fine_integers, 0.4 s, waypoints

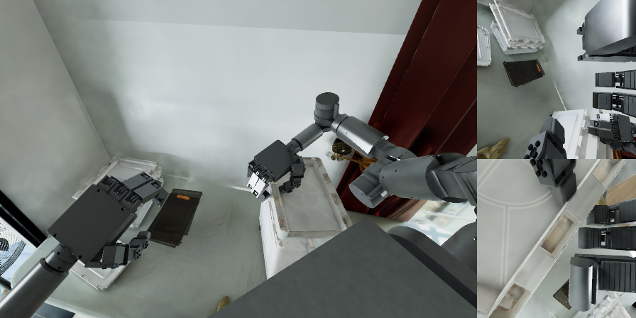R 414 -364 368, -11 -6 -99, -41 -90 10, 21, tips -62 -73 131, -64 -104 128, -33 -103 110, -6 -90 64. L 408 -1 500, 24 -39 -89, 70 -57 43, 59, tips -58 77 133, -67 142 127, -47 171 130, -11 105 32. Base. Head -30 41. Camera 46 -28 931, 66 -38 -65, -50 -87 0
41367,-36351,36821,29827,-6572,-1464,2100,-6162,-7271,13071,-6386,-10422,12817,-3329,-10273,10955,-567,-9001,6371,40840,-52,50024,24367,11041,784,5946,-5849,7748,13286,-6736,14166,12669,-4672,17084,12980,-1116,10474,3188,0,0,0,-5227,7168

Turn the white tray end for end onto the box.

41278,-36164,36252,29827,-6572,-1464,0,-6109,-7344,13092,-6407,-10470,12857,-3349,-10343,11038,-565,-9006,6388,40855,-69,50050,24362,11040,808,6247,-5851,7797,13252,-6716,14121,12655,-4646,17030,12976,-1105,10473,3223,-1,1,4,-5218,7170
